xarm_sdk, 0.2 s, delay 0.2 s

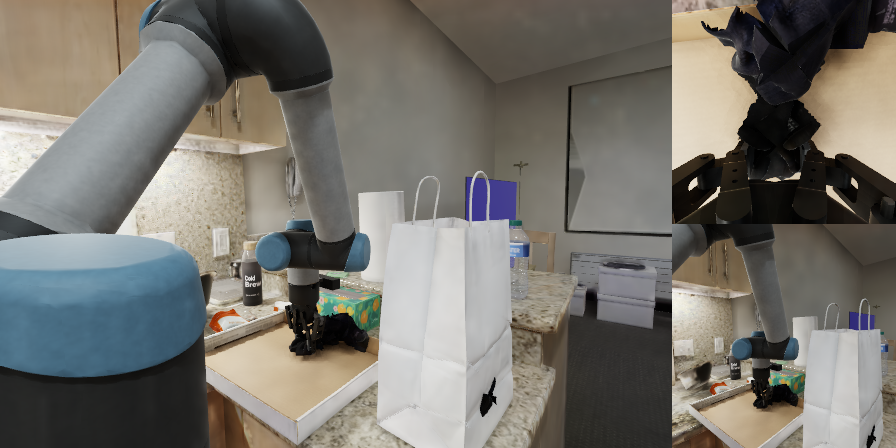R 475 334 31, -1 -1 -100, -10 -99 1, 36. Camera -49 -235 386, 75 66 -8, 66 -75 -2
arm.set_servo_cartesian([474.9, 333.6, 31.1, 179.6, 0.5, -5.9])
arm.set_gripper_position(363)

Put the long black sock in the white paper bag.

arm.set_servo_cartesian([450.1, 336.2, 34.2, 179.7, 0.4, -5.9])
arm.set_gripper_position(1)
